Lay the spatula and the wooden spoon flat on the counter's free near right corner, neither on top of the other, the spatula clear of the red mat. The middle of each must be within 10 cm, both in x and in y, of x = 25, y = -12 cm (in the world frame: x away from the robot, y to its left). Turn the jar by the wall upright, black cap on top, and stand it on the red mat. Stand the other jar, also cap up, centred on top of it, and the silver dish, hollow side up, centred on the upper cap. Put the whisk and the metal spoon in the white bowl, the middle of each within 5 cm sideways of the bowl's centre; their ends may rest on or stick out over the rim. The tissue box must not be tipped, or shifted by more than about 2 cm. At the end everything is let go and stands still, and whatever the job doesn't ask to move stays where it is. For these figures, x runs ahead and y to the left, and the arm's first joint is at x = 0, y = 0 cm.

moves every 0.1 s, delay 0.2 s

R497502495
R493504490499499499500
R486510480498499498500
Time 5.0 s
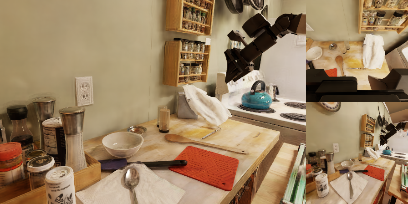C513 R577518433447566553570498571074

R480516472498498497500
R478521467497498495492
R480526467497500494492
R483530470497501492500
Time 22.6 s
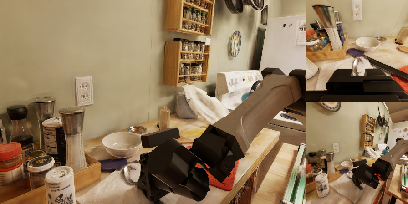C513 R489579353437531571575501566006

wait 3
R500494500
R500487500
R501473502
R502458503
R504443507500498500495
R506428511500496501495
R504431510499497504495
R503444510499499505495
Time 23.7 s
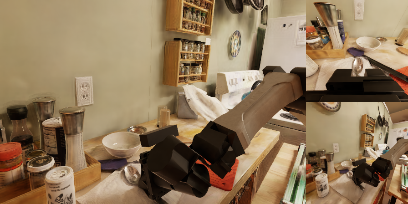C513 R490576352437534570573497568006

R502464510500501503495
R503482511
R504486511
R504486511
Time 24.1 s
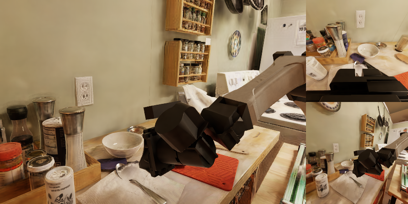C513 R490564352433533567571501571000

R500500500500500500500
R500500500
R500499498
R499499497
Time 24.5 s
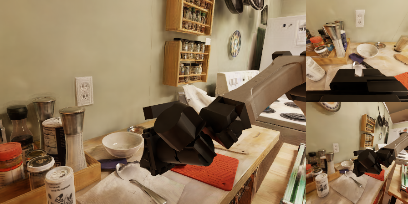C513 R490564353434533567571499570000

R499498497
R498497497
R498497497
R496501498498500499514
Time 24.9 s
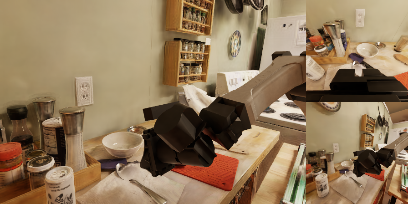C513 R491565354434534567571499570000

R493506499496499497510
R490513500493499494522
R487521502491499493509
R490529503492500492507
R497539502495500491500
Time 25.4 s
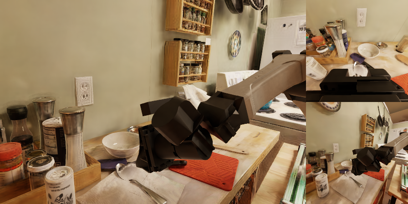C513 R489562353433537564570501572021

R501542500497500492500
R501538497498499493500
R499530497498500496500
R499527498499500497500
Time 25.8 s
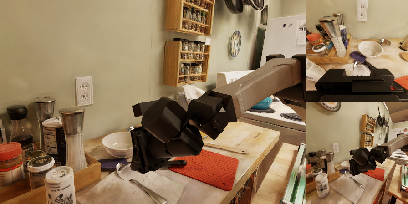C513 R487567354435544562569501572023

R499527499
R499529500
R499532500
R499531500
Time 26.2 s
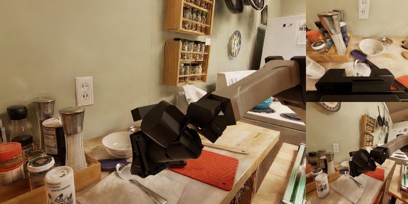C513 R487569354435545561569501573023

R499529500
R499527500
R498525500
R499522500
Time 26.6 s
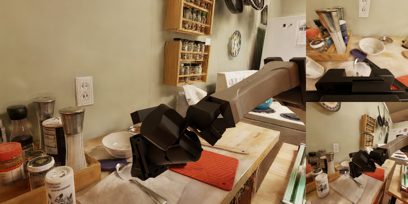C513 R487571354435546561569500573023

R500515501
R499504500
R498496500
R497494500
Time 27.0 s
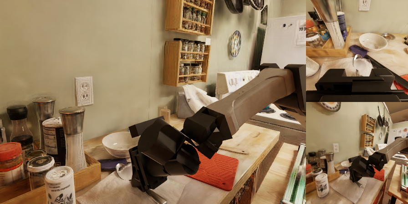C513 R488578354437547561569498572023

R498495500
R499495501
R499495500
R499496500
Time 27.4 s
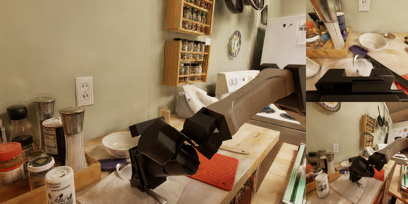C513 R487578354436547561569499572023

R499496500
R499496500
R499496500
R500497500
R500499499
R500501499
R500503499
R500505499
R501507499
R501507500
R502508500
R503508500
R503509500
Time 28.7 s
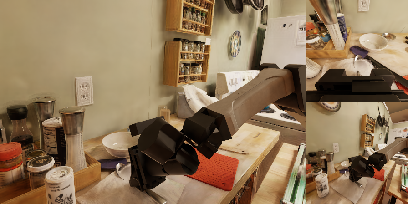C513 R486577354436546561569501572023

R504509500
R504509500
R504509500
R503506500
R501503500
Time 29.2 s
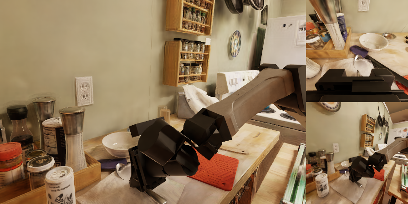C513 R487578354436546561569501572023

R501503500
R501503500
R501503500
R501502500
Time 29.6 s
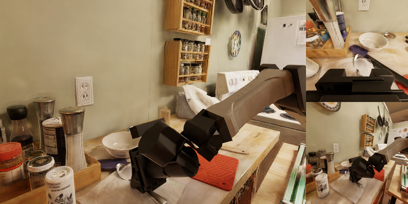C513 R487579354436546561569500572023

R501502500
R501502500
R501502500
R501502500
hold
R501502500
R501502500500500499495
R501502500500501499495
R501502500500500499491
R501502499500500499493
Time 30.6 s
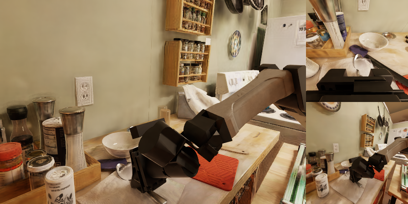C513 R487579354436546561569500572018

R501502500500500499495
R501502499500500499495
R500502500500500499495
R500502500500500499495
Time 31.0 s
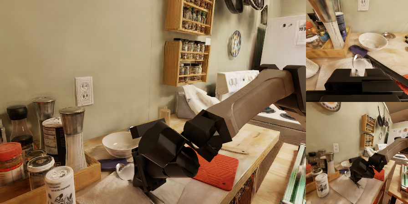C513 R487579354436546562570500572007

R501501500500500499495
R500501499500500499495
R500501499500500499506
hold
hold
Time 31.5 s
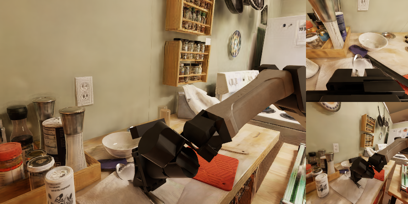C513 R487579354436546562570500572005

hold
R501499500
R501496500
R501493500
R501490500
R501487500
R501485500
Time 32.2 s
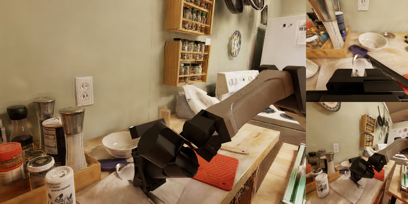C513 R487579354437546562570500571005

R500485500
R499485499
R498485499
R498485499
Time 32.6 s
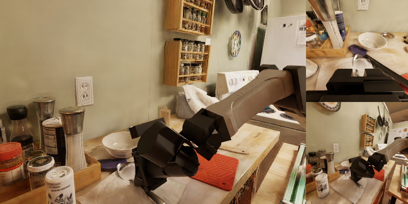C513 R488579354438547562570498571005

R497485499
R497485498
R497485499
R497486499
R497486499499499503500
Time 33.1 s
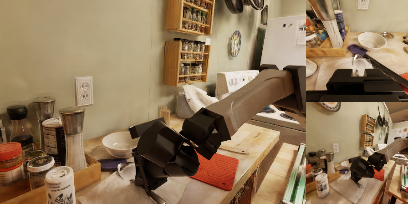C513 R488579354438548563570497571005

R497486499499499503500
R497487499499499503500
R497487498499499503500
R497487499
R498490500
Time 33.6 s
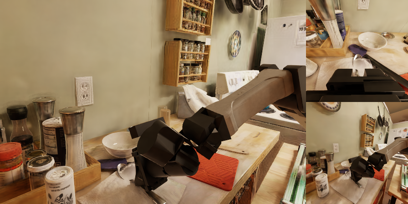C513 R488578354438548562570498572005

R498494501
hold
R500504501
R501505501
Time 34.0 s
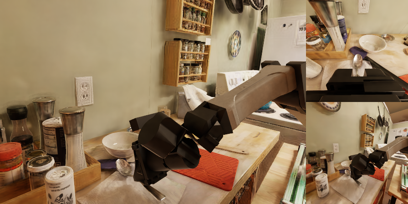C513 R487574354436547561569500572005

R500504501
hold
hold
hold
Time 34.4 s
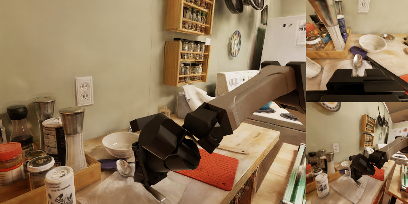C513 R487575354436547561569500572005

hold
R500495501
R500488501
R503473501
R506458502
R507448511499496497500
R506441520497491495500
